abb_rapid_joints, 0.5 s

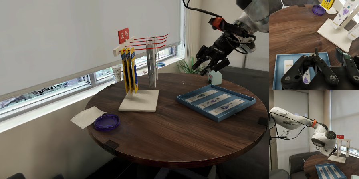R joints -3 -2 -13 -122 59 124 58, 612 -23 154, 45 62 -64, 89 -39 25, 47. Camera 302 626 386, 67 -63 -39, -71 -70 -9
MoveAbsJ [-2.8,-2.0,-13.5,-122.2,58.9,124.1,57.8], vmax, fine, tool0;
g_MoveTo 47.2;

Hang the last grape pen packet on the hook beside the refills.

MoveAbsJ [-3.1,-0.4,-13.2,-117.0,31.3,120.0,62.3], vmax, fine, tool0;
g_MoveTo 46.9;
